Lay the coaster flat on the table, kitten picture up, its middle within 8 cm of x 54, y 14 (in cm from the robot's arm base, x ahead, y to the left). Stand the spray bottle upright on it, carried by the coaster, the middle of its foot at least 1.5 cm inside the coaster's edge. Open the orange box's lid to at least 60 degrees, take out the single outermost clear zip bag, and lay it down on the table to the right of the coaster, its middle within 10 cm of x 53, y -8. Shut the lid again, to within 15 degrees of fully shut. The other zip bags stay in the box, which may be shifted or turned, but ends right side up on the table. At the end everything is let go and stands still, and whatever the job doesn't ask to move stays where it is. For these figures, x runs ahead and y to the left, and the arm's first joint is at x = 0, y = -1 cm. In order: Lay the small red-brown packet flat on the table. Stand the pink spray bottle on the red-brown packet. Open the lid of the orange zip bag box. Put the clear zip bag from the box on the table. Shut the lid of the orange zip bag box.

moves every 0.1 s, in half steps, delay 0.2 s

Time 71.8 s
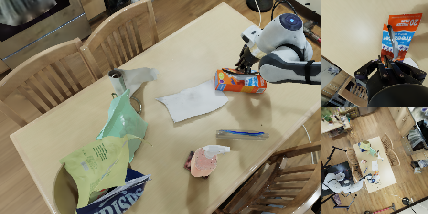C563 R588711407486597522489521403017e649601298

R504504459
R504504459
R505502465
R504500471
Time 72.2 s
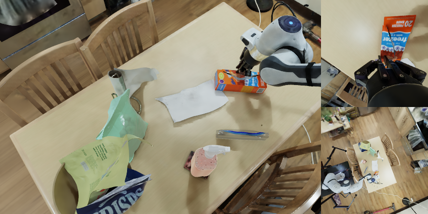C563 R588712404488597521489520403017e650599298

R505500475
R503500477
R503500477
R503500477
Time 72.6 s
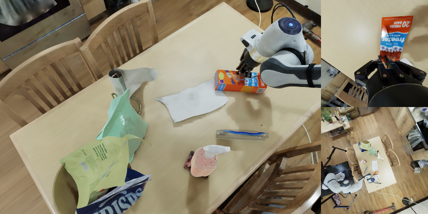C563 R588712403488597521489520403017e650598298

R503502477
R499504478
R496504482
R494502487
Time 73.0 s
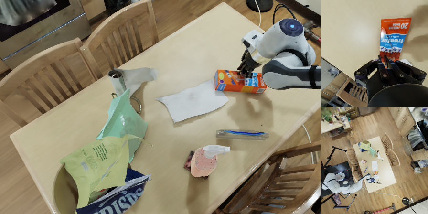C563 R589712402489597523489521403017e651596297

R493502493
R495504497
R496504501
R498504502
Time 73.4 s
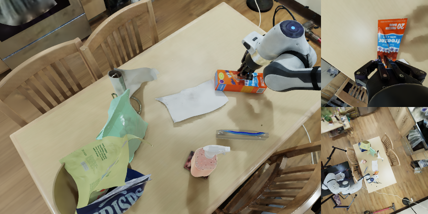C563 R589711400488597522489521403017e652595297

R498504502
R498504502
R498504502
R498504502
R498504502
R498504502
R498504502
R498504502
R498504502
R498504502
R498504502
R498470502500500500540
R500438502498500500540
R505408493500500498540
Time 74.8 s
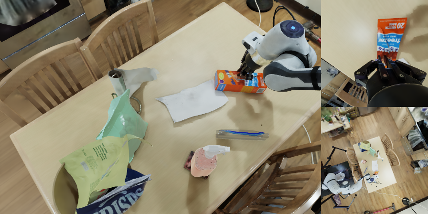C563 R589711400488597522489521403019e652594297

R514384486500498498540
R522374471499498496540
R528374454497498496540
R528408452497498494533
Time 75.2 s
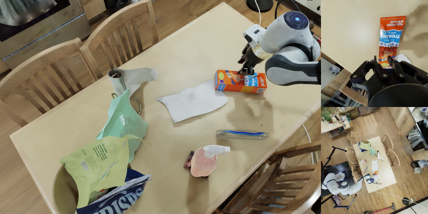C563 R587702402486596523488521403050e653590296

R526442456495500495525
R521472463495500497516
R516486470496502499508
R513488476
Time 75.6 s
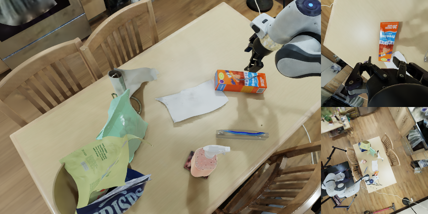C563 R589690399487597523490522403084e656581293

R511484480
R510482486
R509484491
R507492495
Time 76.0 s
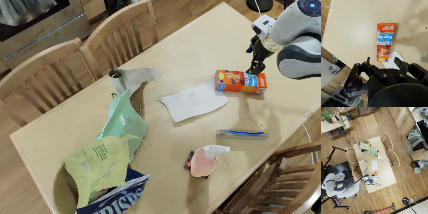C563 R590690397487597521489520403088e657579292

R504500499
R500504502
R497506505
R495504507
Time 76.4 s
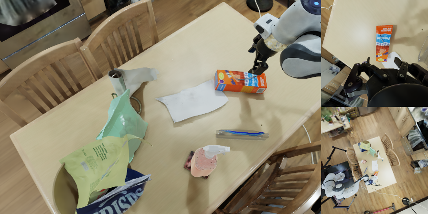C563 R591688395488597521489519403088e657576291

R495502507
R495502505
R495502505
R495502505
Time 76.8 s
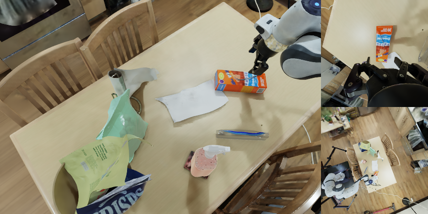C563 R591688395488597521489520403088e657576291

R495502505
R497502505
R499502504
R499502506
R499502506
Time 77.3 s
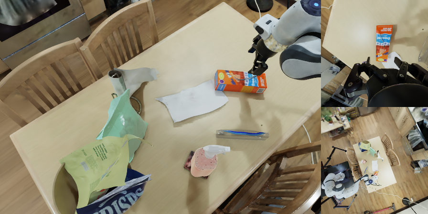C563 R591688395488597521489520403088e657576291

R499502504
R498504502
R498504500
hold
hold
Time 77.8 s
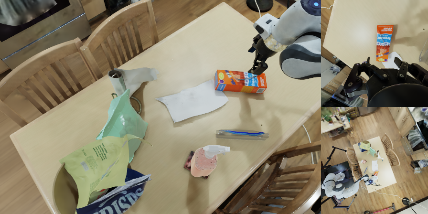C563 R591688396488597521489520403088e657576291

hold
hold
hold
hold
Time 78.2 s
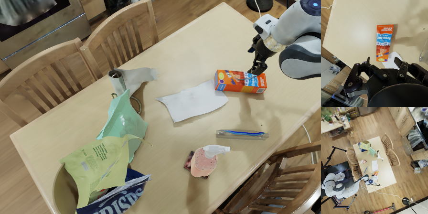C563 R590688396488597521489520403088e657577291

hold
hold
hold
hold
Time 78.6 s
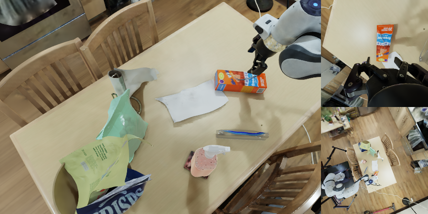C563 R590688396488597521489520403088e657577291

hold
hold
hold
hold
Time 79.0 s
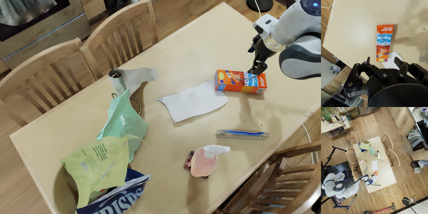C563 R590688396488597521489520403088e657577291

hold
hold
hold
hold
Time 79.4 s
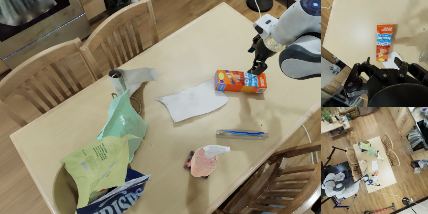C563 R590688396488597521489520403088e657577291

done
